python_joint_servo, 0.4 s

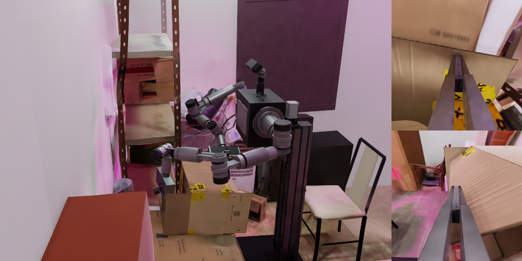R joints -25 97 -9 -98 14 23 49, 196 214 241, 2 96 -27, 100 0 8, 0. L joints 3 67 6 -61 89 -76 128, 517 276 103, 9 -7 -99, 25 -97 9, 0. Camera 527 1773 1033, -10 -93 -34, -99 11 0
right.servo_j([-0.428, 1.701, -0.150, -1.713, 0.237, 0.406, 0.861])
right.gripper.move(0.000)
left.servo_j([0.051, 1.164, 0.108, -1.059, 1.549, -1.322, 2.230])
left.gripper.move(0.000)

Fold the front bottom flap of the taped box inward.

right.servo_j([-0.517, 1.693, -0.132, -1.687, 0.162, 0.445, 0.852])
left.servo_j([0.053, 1.167, 0.111, -1.056, 1.549, -1.324, 2.239])
